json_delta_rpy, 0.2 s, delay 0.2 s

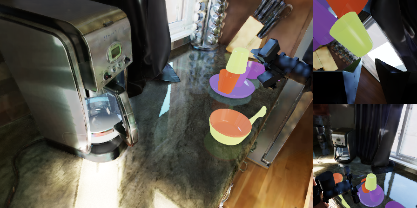R 343 -167 179, 94 -33 1, 25 72 64, 27. Camera 188 545 427, 52 -60 -60, -75 -66 2

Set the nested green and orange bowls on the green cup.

{"arm": {"position": {"x": -0.6, "y": -0.6, "z": 0.6}, "rotation": {"roll": 21.2, "pitch": -6.8, "yaw": -1.3}}}
